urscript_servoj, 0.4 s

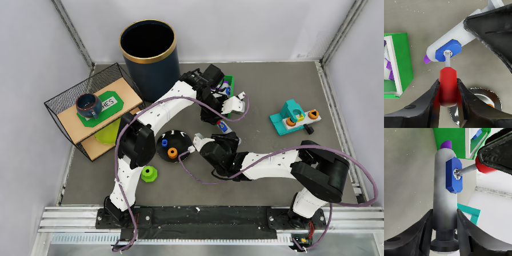R joints 62 95 42 6 53 -39, 285 -85 94, 90 -1 -45, 43 -20 88, 32. L joints -41 122 114 -63 25 55, 334 -30 140, -5 -52 -85, -99 16 -4, 22. Camera -157 31 965, 48 3 -87, 1 -100 -3
servoj([1.0783, 1.6509, 0.7396, 0.1082, 0.9328, -0.6844]) # right
rq_move(162) # right
servoj([-0.7084, 2.1250, 1.9903, -1.1007, 0.4397, 0.9599]) # left
rq_move(192) # left

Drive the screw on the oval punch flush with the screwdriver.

servoj([1.0786, 1.6511, 0.7460, 0.1163, 0.9404, -0.6840]) # right
rq_move(255) # right
servoj([-0.6968, 2.1098, 2.0480, -1.1820, 0.4323, 0.9344]) # left
rq_move(255) # left
